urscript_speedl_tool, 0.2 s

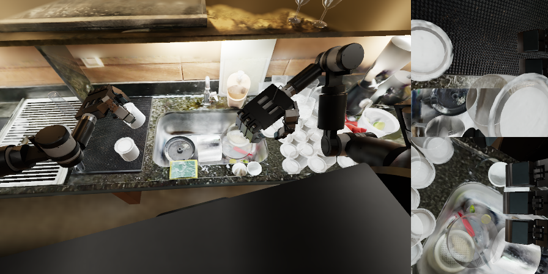R 236 559 363, 40 91 10, 91 -38 -18, 34, tips -112 -67 130, -103 -105 131, -78 -122 129, -56 -141 123. L -323 583 484, 40 91 -7, -63 33 70, 56, tips -108 55 138, -132 140 132, -94 145 134, -66 158 127. Base. Head -14 57. Camera 767, 0 84 54, 100 0 0

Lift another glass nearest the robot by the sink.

speedl(in_tool([-0.009, 0.036, 0.047, 0.01, 0.02, -0.02]), a=5) # right
rq_move(182) # right
set_thumb([0.000, 0.000, 0.000]) # right
set_index([0.000, 0.000, 0.000]) # right
set_middle([0.000, 0.000, 0.000]) # right
set_ring([0.000, 0.000, 0.000]) # right
speedl(in_tool([0.016, 0.036, 0.009, -0.30, 0.36, -0.11]), a=5) # left
rq_move(133) # left
set_thumb([0.000, 0.000, 0.000]) # left
set_index([0.000, 0.000, 0.000]) # left
set_middle([0.000, 0.000, 0.000]) # left
set_ring([0.000, 0.000, 0.000]) # left
set_base([0.000, 0.000, 0.00])
set_head([0.00, 0.00])
